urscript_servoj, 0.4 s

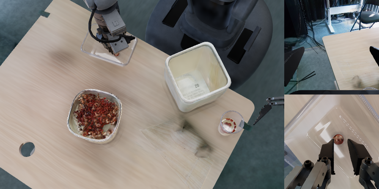R joints -117 -63 46 120 105 -22 2, 345 -178 35, 6 11 -99, 86 -50 0, 23. L joints 97 -60 -71 -135 -38 34 23, 419 339 252, 93 -25 -28, -26 -96 -1, 98. Camera 723 165 1103, -26 -17 -95, -53 85 0
servoj([-2.0364, -1.0920, 0.8105, 2.0867, 1.8288, -0.3792, 0.0424]) # right
rq_move(197) # right
servoj([1.6953, -1.0555, -1.2309, -2.3488, -0.6718, 0.5870, 0.4019]) # left
rq_move(0) # left

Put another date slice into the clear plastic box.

servoj([-1.7043, -1.1042, 0.7794, 2.1658, 1.8856, -0.4890, -0.1573]) # right
